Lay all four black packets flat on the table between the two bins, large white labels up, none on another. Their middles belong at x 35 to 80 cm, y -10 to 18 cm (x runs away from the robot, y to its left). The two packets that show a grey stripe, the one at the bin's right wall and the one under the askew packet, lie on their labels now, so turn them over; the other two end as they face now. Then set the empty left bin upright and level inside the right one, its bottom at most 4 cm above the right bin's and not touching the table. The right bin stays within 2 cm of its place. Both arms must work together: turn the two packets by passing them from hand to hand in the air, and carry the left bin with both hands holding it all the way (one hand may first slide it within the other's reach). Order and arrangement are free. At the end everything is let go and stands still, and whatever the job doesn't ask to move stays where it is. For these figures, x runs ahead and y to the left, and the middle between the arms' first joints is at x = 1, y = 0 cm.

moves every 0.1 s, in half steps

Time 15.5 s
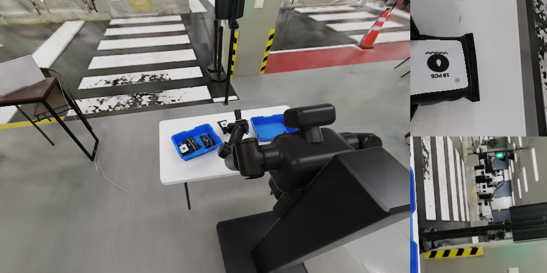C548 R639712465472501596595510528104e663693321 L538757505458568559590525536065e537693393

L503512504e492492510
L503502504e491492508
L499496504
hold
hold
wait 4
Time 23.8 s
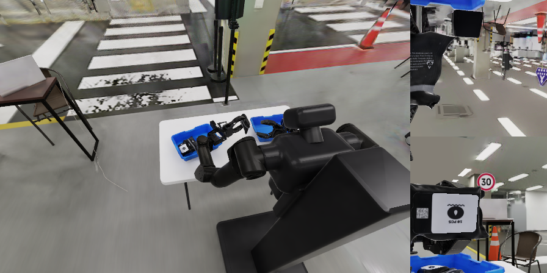C548 R580705458402496521496600501098e679703377 L566704474583488555487401497070e512700367

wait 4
R463500510
R426500519501498496500
R420494517
R436494515
R453500510
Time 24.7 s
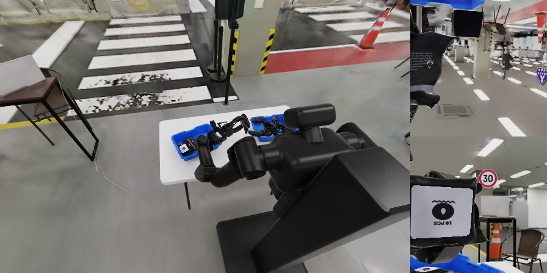C548 R565705462402498520498600502098e671705382 L566704474583488555487401497070e512700367

R463498508e494498520
R483498506500500500478e512494516
R498502498500500500478
R506502499500500500464
R506502499500500500474
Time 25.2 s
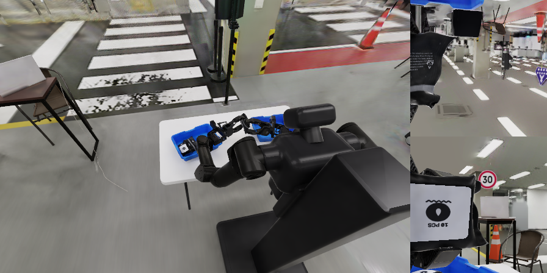C548 R562704463402497520498600502074e671704385 L566704475583488555487401497069e512700367

R504502499500500500484
R502502498500500500487e511496502 L500500498500502500486
R502502498500500500487e511496502 L500500498500502500486
R500502498500500498487 L500500500500500500487
hold
